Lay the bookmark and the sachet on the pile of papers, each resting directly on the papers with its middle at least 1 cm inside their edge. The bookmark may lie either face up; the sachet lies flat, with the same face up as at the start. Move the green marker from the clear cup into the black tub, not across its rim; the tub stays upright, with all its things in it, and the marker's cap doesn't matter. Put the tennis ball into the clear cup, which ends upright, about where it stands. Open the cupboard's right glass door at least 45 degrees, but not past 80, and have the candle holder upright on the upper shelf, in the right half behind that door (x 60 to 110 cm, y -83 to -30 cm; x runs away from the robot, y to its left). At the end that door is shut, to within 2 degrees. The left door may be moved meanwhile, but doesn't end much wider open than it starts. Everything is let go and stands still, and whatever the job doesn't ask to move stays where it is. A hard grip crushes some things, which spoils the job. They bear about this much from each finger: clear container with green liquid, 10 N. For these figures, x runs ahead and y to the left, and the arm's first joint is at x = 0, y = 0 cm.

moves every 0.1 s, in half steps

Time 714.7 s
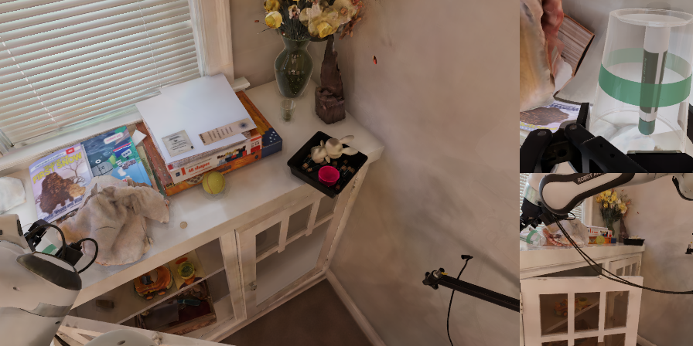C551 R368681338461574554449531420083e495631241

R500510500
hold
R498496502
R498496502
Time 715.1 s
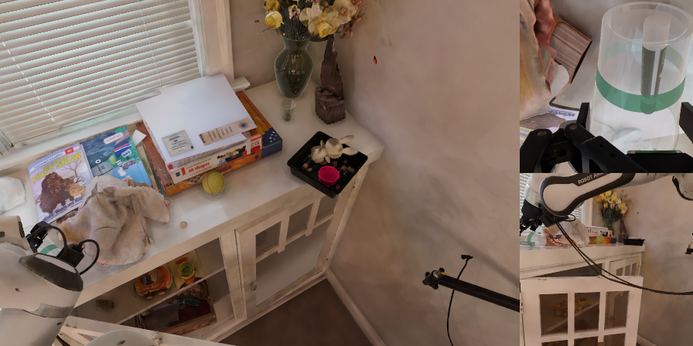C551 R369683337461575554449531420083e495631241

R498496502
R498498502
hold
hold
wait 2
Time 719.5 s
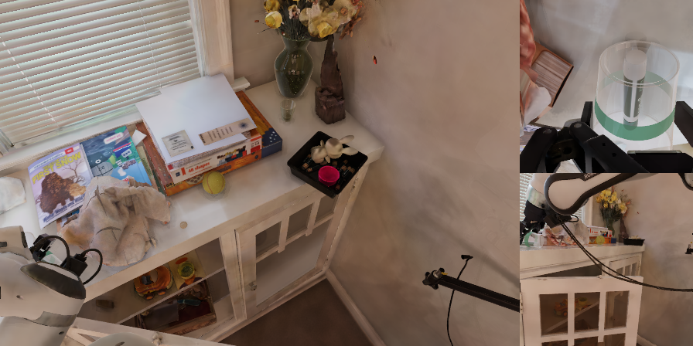C551 R372685330462579549452529417078e497622239

R514512483
R513524487494498497500
R509526491
R504522496
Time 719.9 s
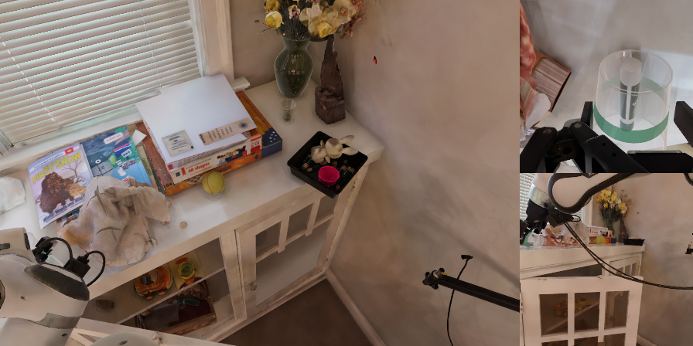C551 R374686329462580547452527416078e499619239

R500514500
R496504502
R496498504
R494496503
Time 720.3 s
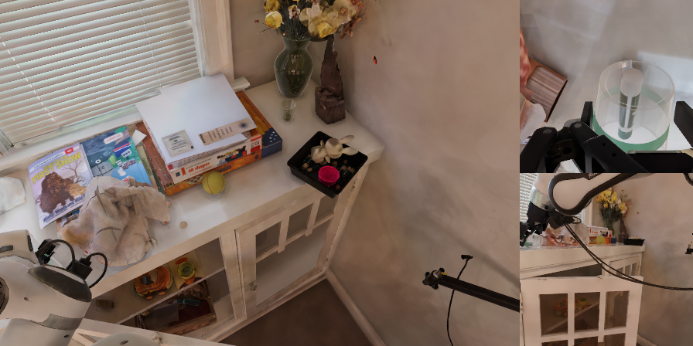C551 R374688328463580546453526416078e499619239

R496496504
R496496504
R496496504
R496498504
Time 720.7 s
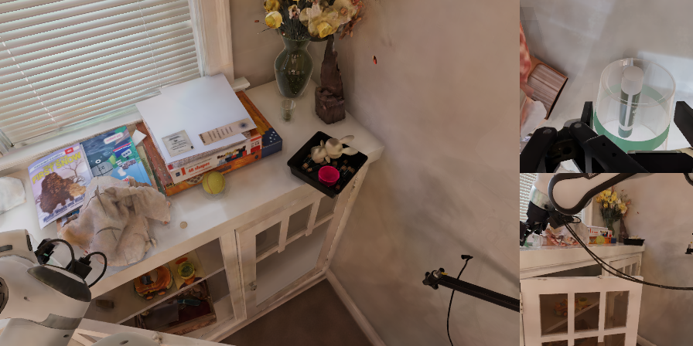C551 R374688328462580546453527416078e499619239

R496500504
R498502504
R498504502
R498504502
R498504502
R498504502
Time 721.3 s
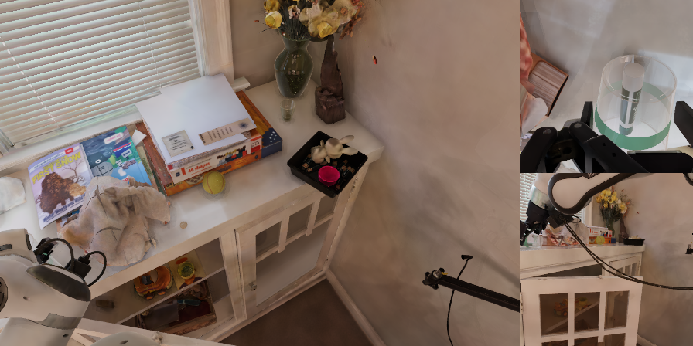C551 R374687328462580547453527416078e499620239

R498504502
hold
hold
hold
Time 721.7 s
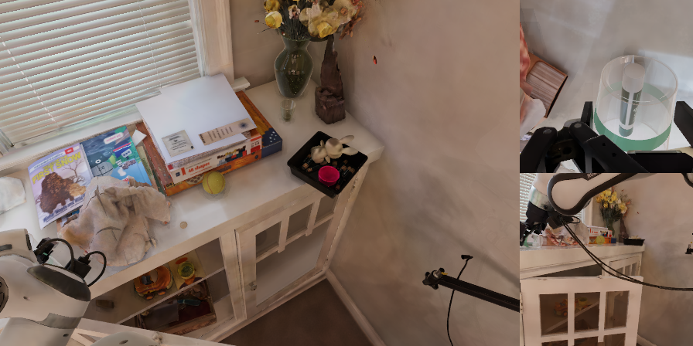C551 R373688329462580547453527416078e498620239

hold
hold
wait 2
R498502504
R493502511498500498500
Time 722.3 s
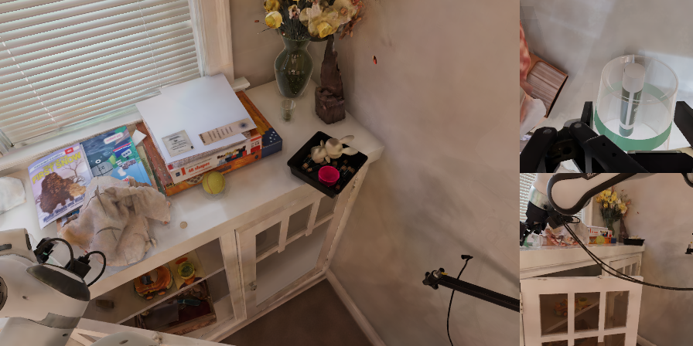C551 R373688329463580546453527416078e498621239

R486502515
R482502518496500498500
R478504518
R474502519
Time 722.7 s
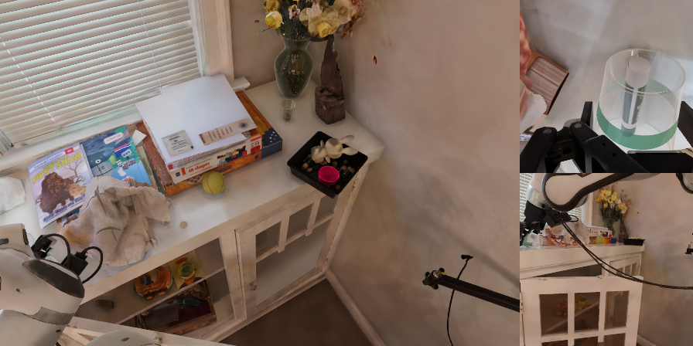C551 R372688330464582545453526415078e497625240

R474502517
R474502515
R476502514
R478500514
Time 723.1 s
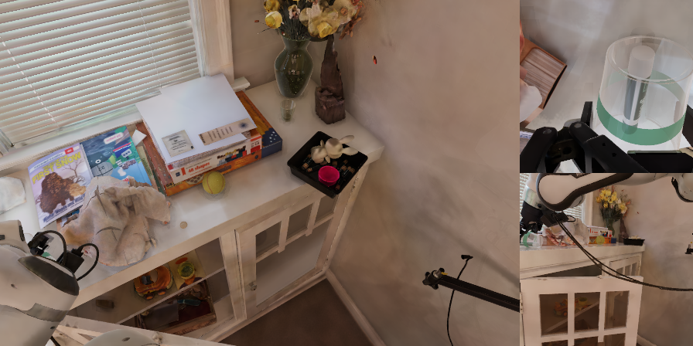C551 R370688332464582544453525415078e495631241

R479500512
R479498512
R481498508
R485498504
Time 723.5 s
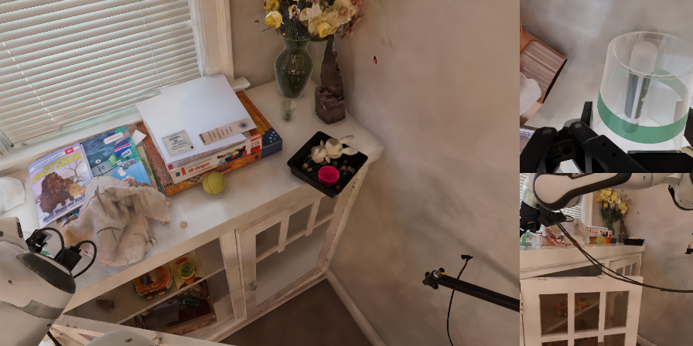C551 R368688333464582544453525415078e493637242

R488498503
R490498499
R492498497
R492498497
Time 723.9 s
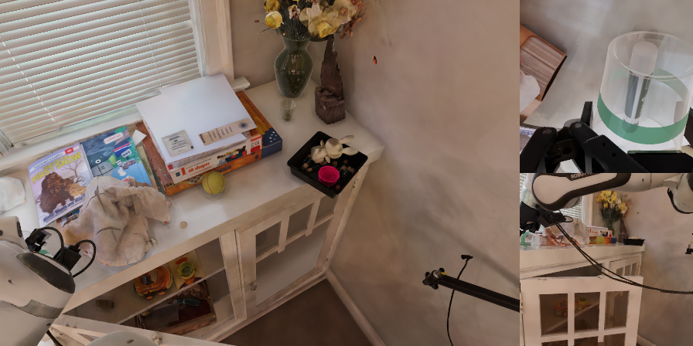C551 R367688334464582544453525415078e492640242

R494498497
hold
hold
hold
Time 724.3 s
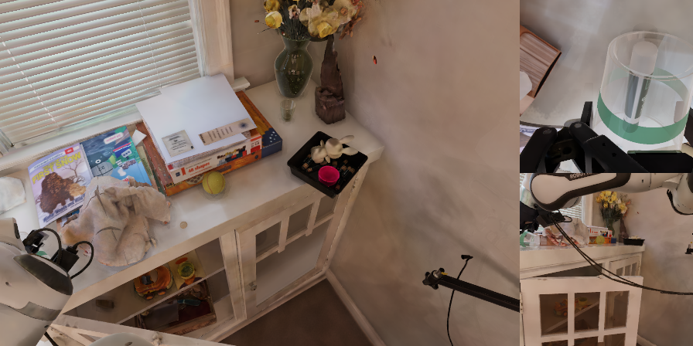C551 R366688333463582544453525415078e492641242

R504500502
R504500502
R504500502
hold
hold
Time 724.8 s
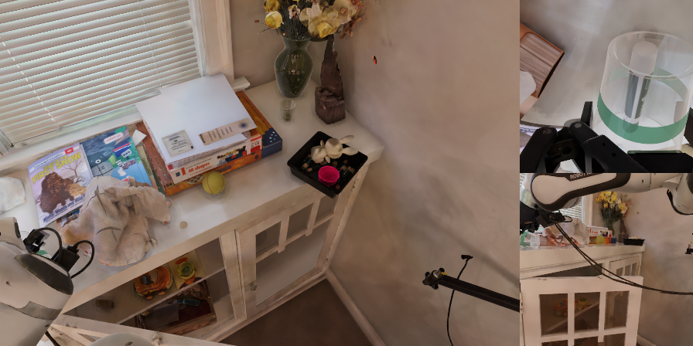C551 R366688333464582545453526415078e492641242

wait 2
R498498500
R494498501502500504500
R492496503
R487492505503498506500
R483490506505498511500
R481486508507498513500
R481488508507496513500
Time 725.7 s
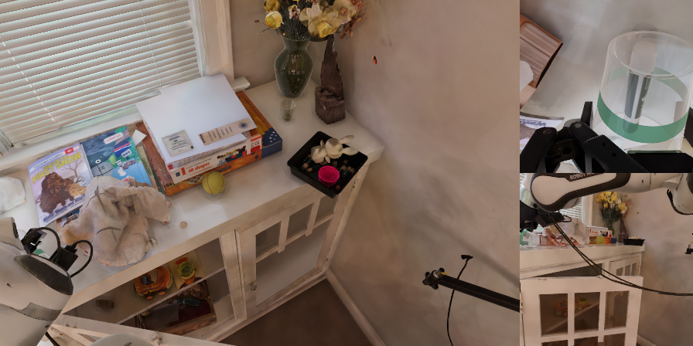C551 R364687334461580546454526415078e492641242

R483490506507498513500
R485488506507498513500
R487486507506498515500
R493488505505498511500
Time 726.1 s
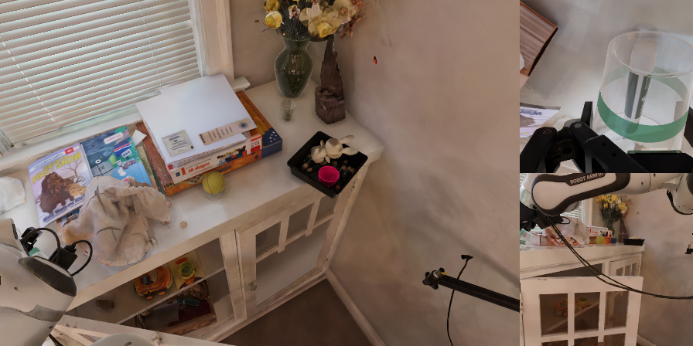C551 R362686334455576548454526415078e492641242

R500490504501500508500
R504490502
R506488501
R504490500
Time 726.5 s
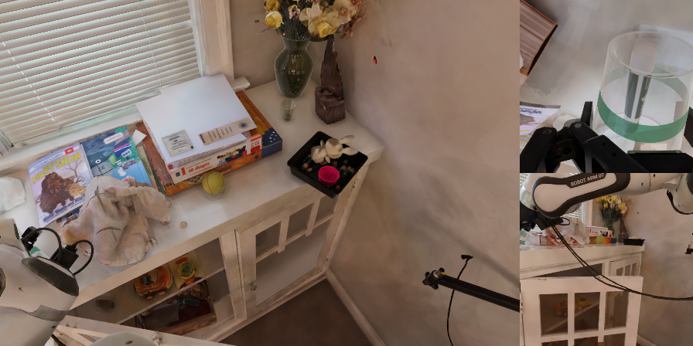C551 R361685335454575548454526415078e492640242

R504490498
R504494498
R504500498
R502502498
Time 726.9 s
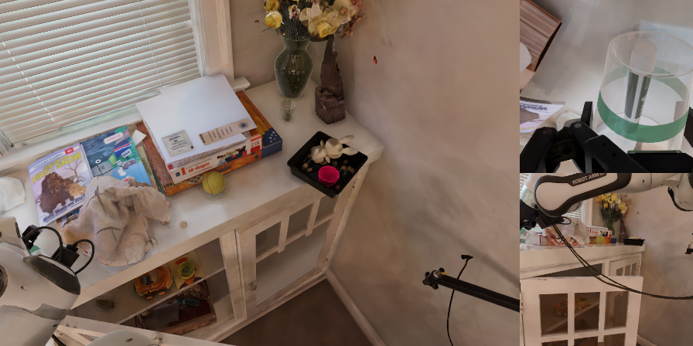C551 R362684335454574548453525415078e493638243

R500504498
hold
hold
hold
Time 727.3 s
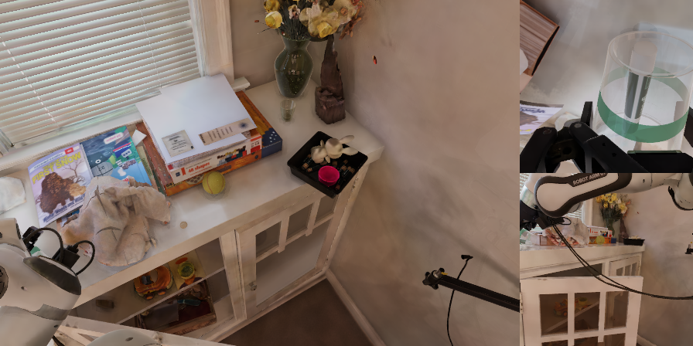C551 R362685334454575548453525415078e493637243

hold
hold
R500496502502504500500
R500494502502506502500
R500490502502510504500
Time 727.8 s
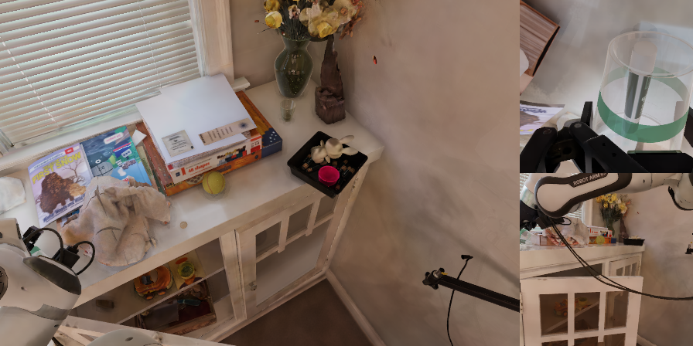C551 R362684335454574548452525416078e493637243

R502488502502512504500
R504486502502516504500
R506484503501518506500
R508484501503522506500
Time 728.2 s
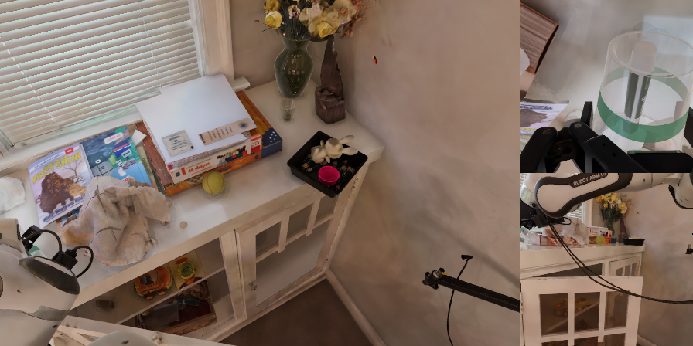C551 R362682335454572552445522420078e493636242

R510484501503522506500
R510482501501524506500
R510482501501522506500
R512482501501524506500
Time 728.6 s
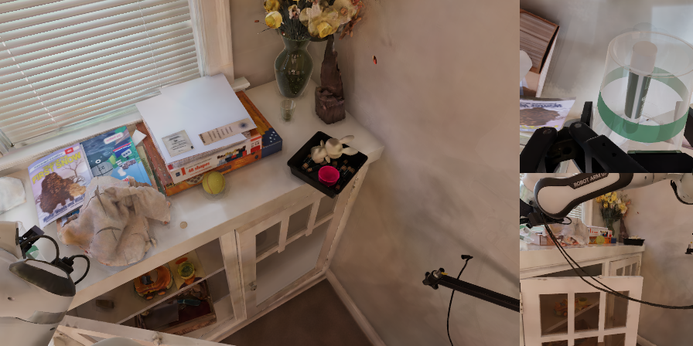C551 R363680336457570557435519426078e492634240

R512482499501524506500
R515484496501524506500
R515486492502524504500
R517488488502524502500
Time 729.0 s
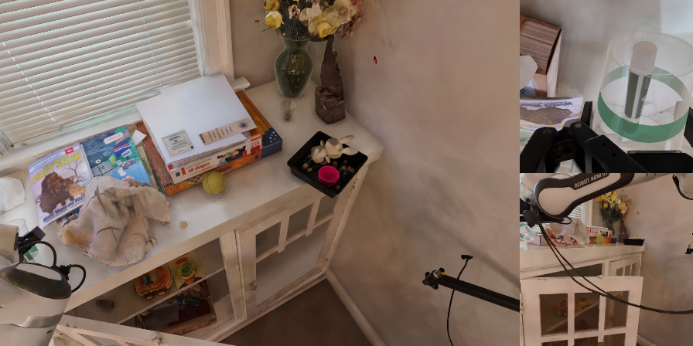C551 R364678336460568561426516434078e492632238

R520488486500526502500
R524490484500526502500
R526490485498528500500
R528490483498528500500
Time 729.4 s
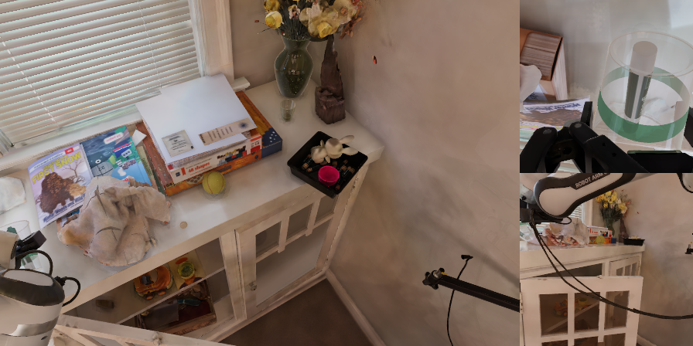C551 R365677335464567565419513442078e491630235

R526488483498528498500
R526488481500526498500
R524488481500526500500
R524488481500526500500
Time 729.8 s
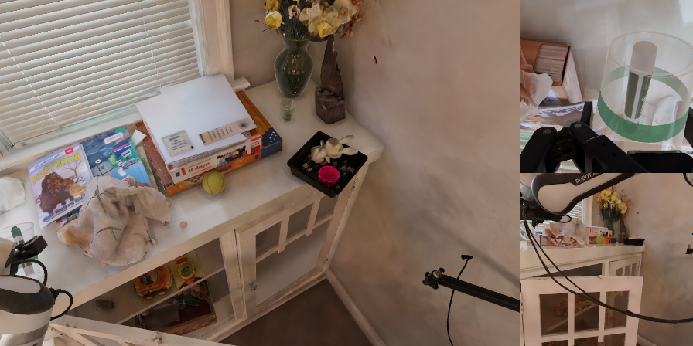C551 R368675334472567569412510454078e490628232

R524488481498528500500
R524488481498528500500
R522486480500526500500
R520486480500526500500
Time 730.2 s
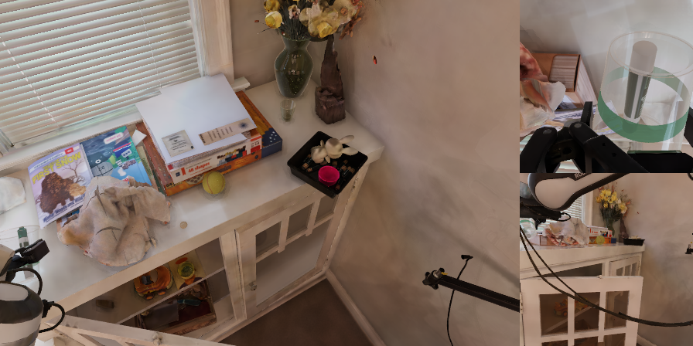C551 R371674333479567571407507465078e490627230

R518486480500526500500
R518484480502526500500
R514482479502526502500
R514482479508524503500
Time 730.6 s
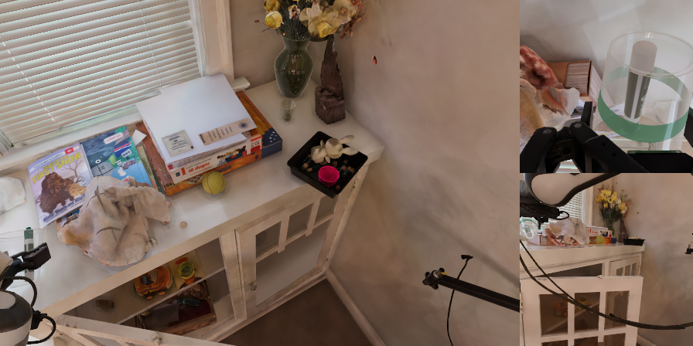C551 R374673331486567573403505477078e489626227

R512482479512522503500
R512486481518518502500
R514492481520514502500
R516494482522512500500
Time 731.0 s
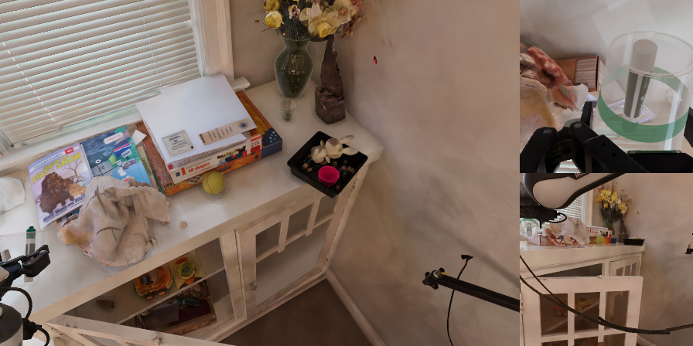C551 R376672331491561579401504486078e488625224

R514492481522508502500
R512490481522506504500
R512488483522506504500
R512488483522506504500
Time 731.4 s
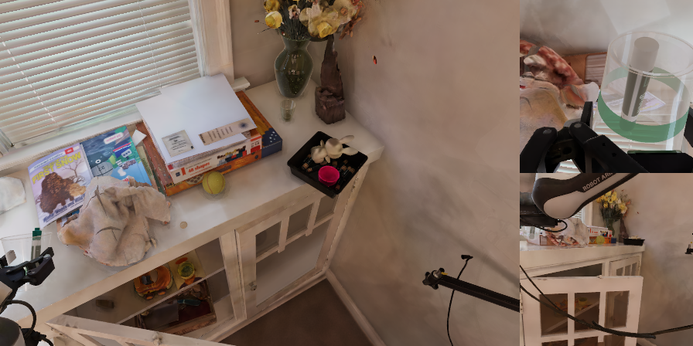C551 R379672331495551586400503492078e487623219

R508488481524504505500
R506488481524504505500
R504488480524504505500
R502486480524502505500
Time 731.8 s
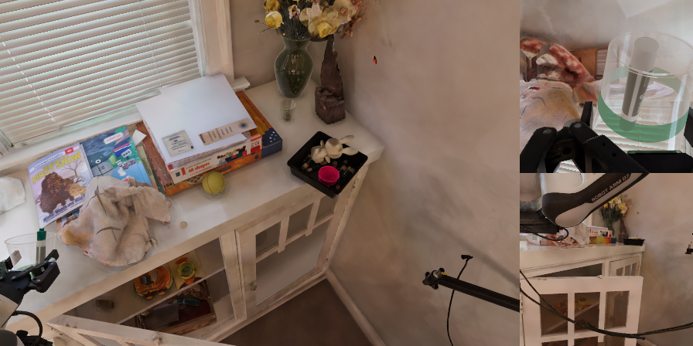C551 R382672330497543590400502496078e486622215

R498486482526500505500
R496486483526498503500
R492488485528494503500
R487488487528492503500
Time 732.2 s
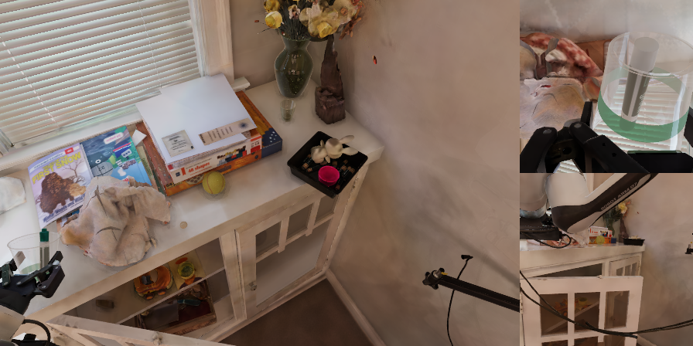C551 R385671330497531595400500497078e486622209

R487488487528492501500
R486486484528492501500
R484484484528490501500
R482482482528490501500
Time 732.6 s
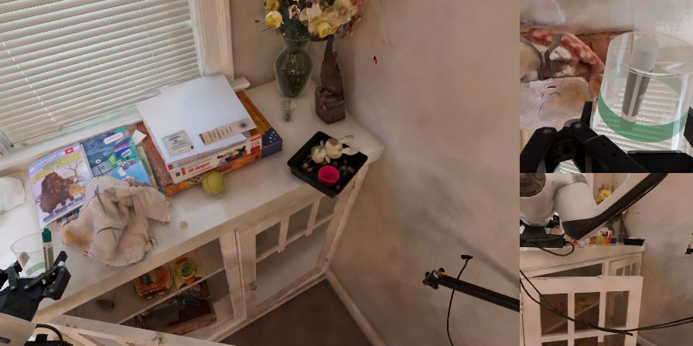C551 R386671330495521598400500495078e484623205

R480482482528490501500
R478482481526490501500
R476480481524492501500
R474480481520492500500
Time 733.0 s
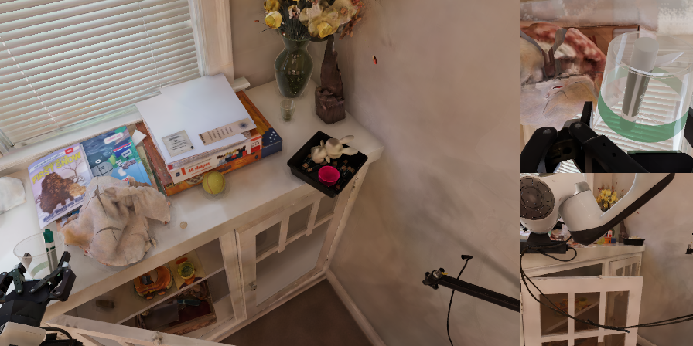C551 R388671330493510599400500493078e483625201

R472480483516492500500
R470480483514492500500
R468480480510492501500
R468480480508494501500
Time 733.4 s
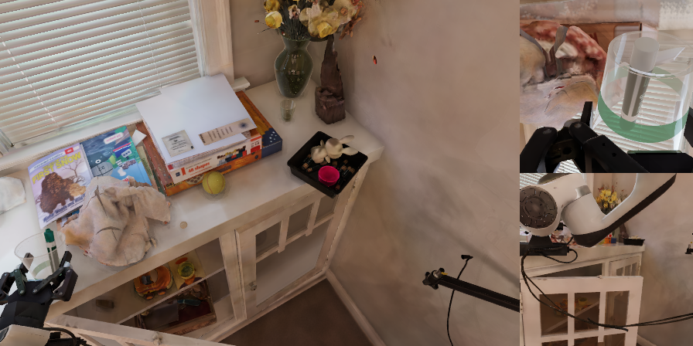C551 R388671330493507599400500493078e483626200

R468480480508494499500
R470482483506494499500
R477488489506496501500
R484494496
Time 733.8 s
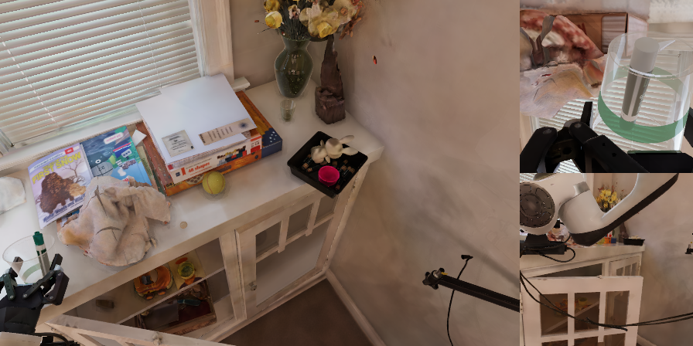C551 R385669327490504599401500490078e482627198

R494500503
R497502506
R501502506
R502500504
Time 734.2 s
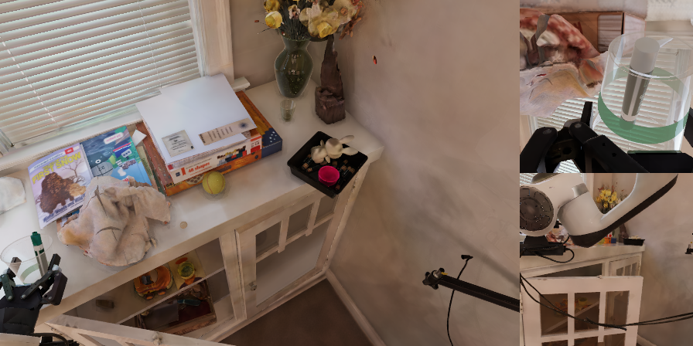C551 R384669327490503599401500489078e482629198

R502500504
hold
hold
hold
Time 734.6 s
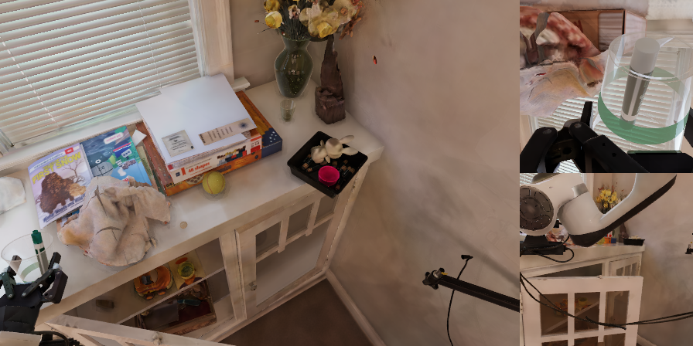C551 R384668328490503599401500490078e482629199

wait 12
R502498498502500498500
R502498498504500498500
R504498498508498499500
R506496499512498501500
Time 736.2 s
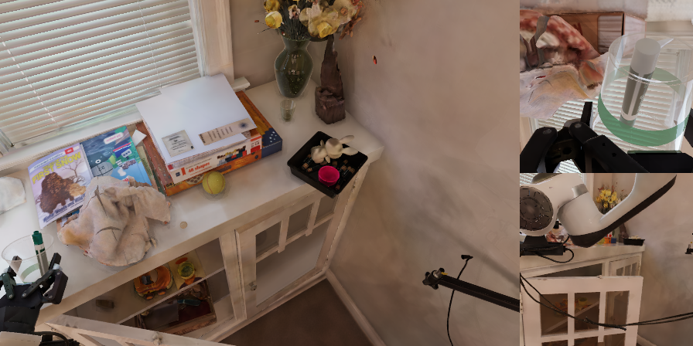C551 R384669328490503599401500490078e482629199

R508496499518496502500
R510496497522496500500
R511494495526496501500
R511492493528494501500
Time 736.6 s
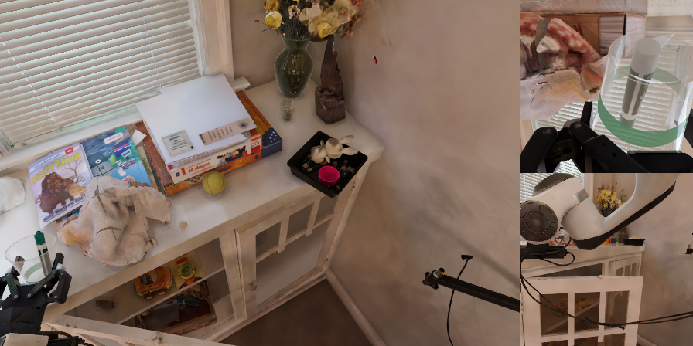C551 R385670329488498599401499488078e481631198

R511486491530494501500
R511484491530496501500
R511480491530496501500
R509480491530494501500
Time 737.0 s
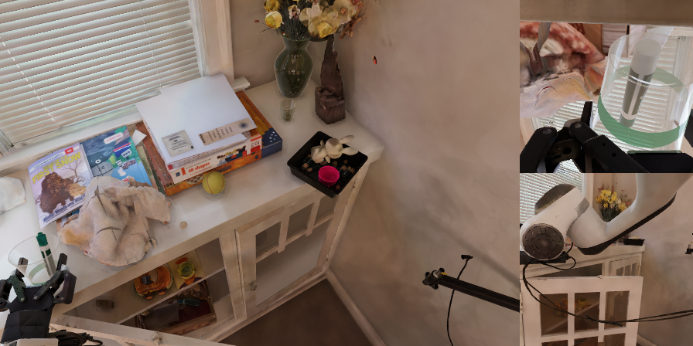C551 R386671329486489598401499486078e480635195

R509480491530494501500
R509480491530494501500
R509480489532494503500
R509480489532492503500
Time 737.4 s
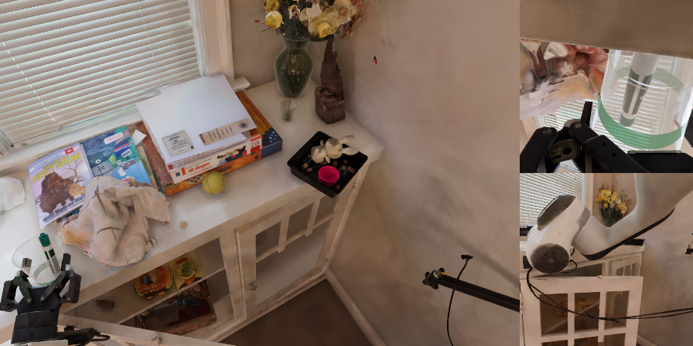C551 R387671329485480597401499485078e478640193

R507480489532492503500
R507480489530490503500
R505478487528490503500
R504476486528490501500
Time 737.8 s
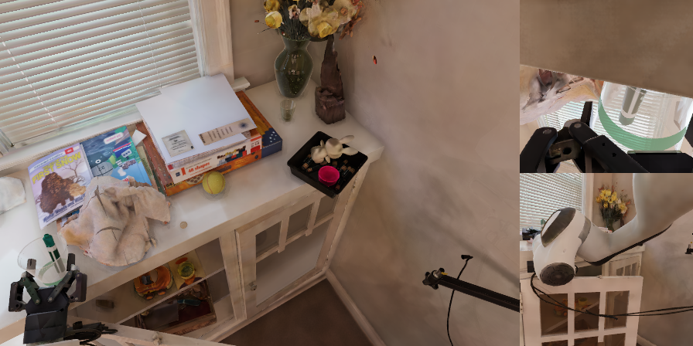C551 R389672330483471594402499482078e478645192

R504476486526492501500
R502476484524492501500
R500478484520492500500
R500476484520492500500
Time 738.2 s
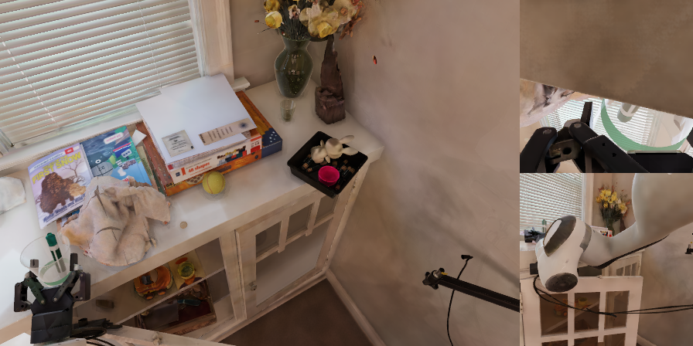C551 R390673330482466592402499481078e477648192

R498474484518494500500
R498474484516494500500
R496474483512494499500
R496474483512494501500
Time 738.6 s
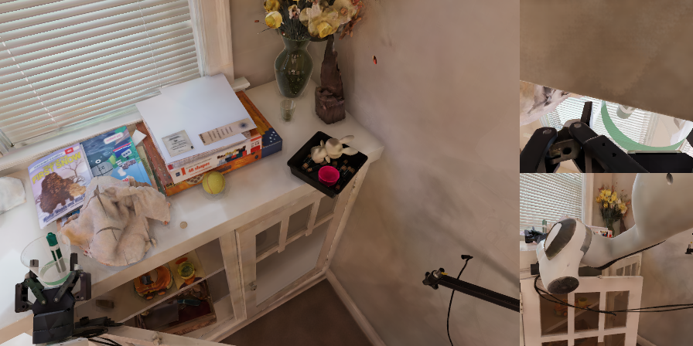C551 R390672330481463591402499480078e477650191

R498478486510496501500
R499486490506498501500
R500494496
hold
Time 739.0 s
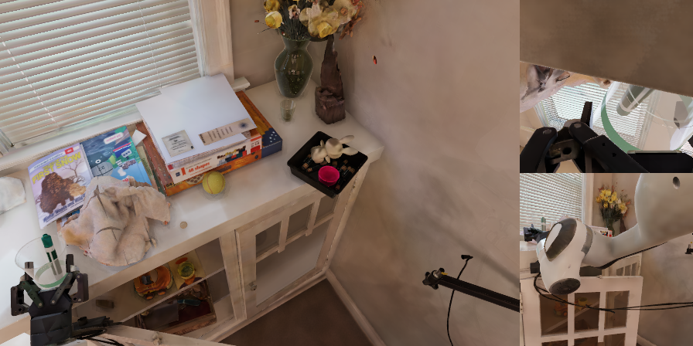C551 R389669328480459589403500478078e477651189

hold
hold
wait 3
R500496500500500498500
R500490498
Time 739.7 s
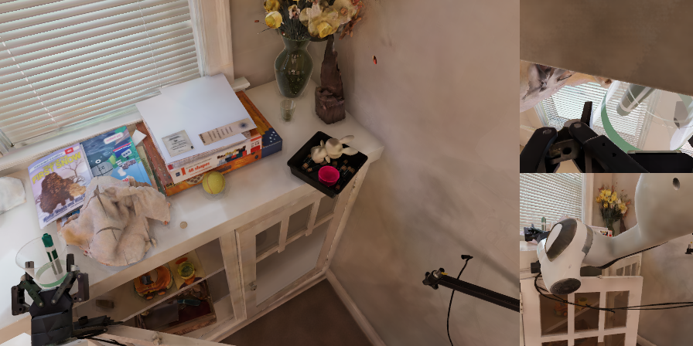C551 R389669328480459589403500478078e477651189

R502486496502500496500
R502482496
R505482494500500496500
R505484492500500496500
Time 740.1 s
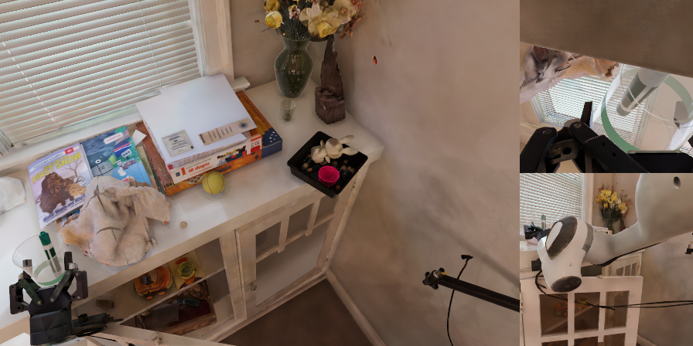C551 R389667328479458588403502478078e477651189

R505490492
R505496494
R502500496
hold
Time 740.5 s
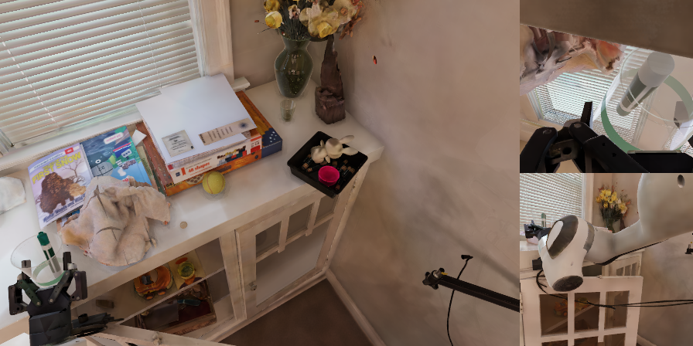C551 R390666327478457587403503478078e477650188

Re503464508
Re505438525
R504500502e510414541
R505498507494502503500e514402558
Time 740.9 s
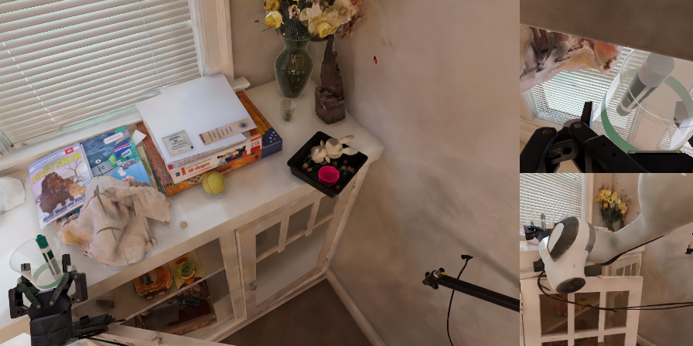C551 R389666326476456587403506476078e478646189

R505492509494502503500e517402568
R505490509496504504500e522408575
R505494507e524420579
R504502502e526434579
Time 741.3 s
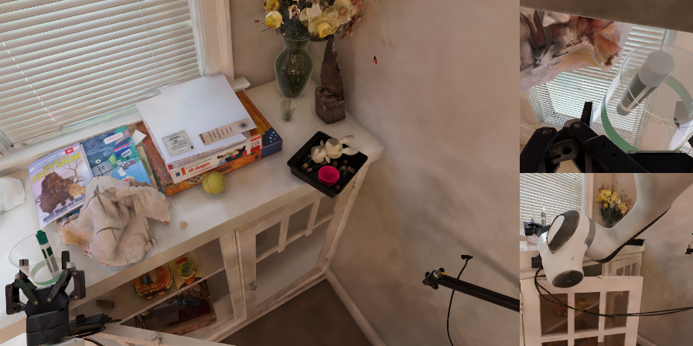C551 R389664327478459588403501477078e481631201

R504510500e526448579
R504516498e527460581
R506518499e529466584
R506514501e533472586
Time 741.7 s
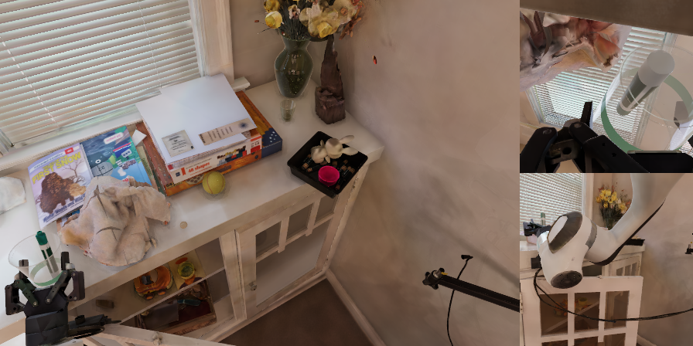C551 R389665327479459589403502478078e485624211

R506508501e537476588
R506500503
R504496502
R502494500
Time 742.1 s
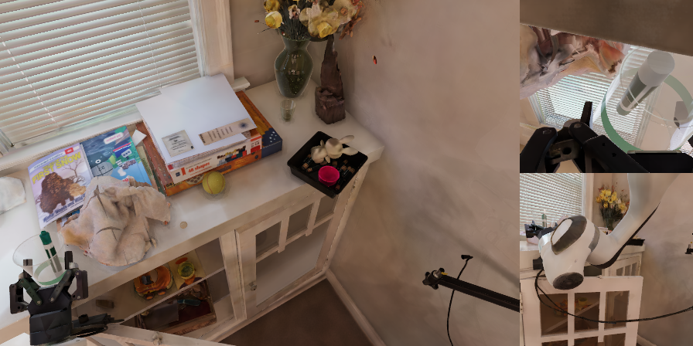C551 R390666328479459589402503478078e489622222

R499496494
R499500494
hold
R502502504
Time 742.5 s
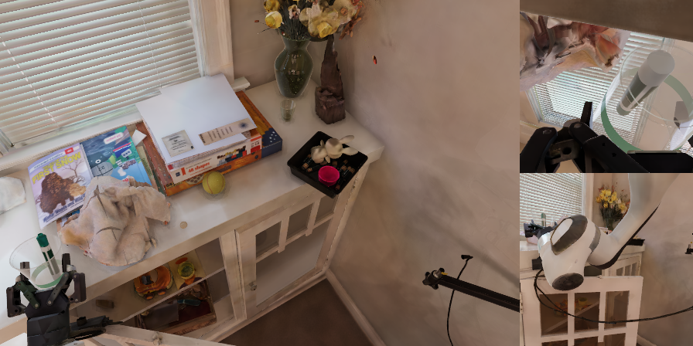C551 R390665326478458588403503478078e489621222

R503502508
R501500506
hold
hold
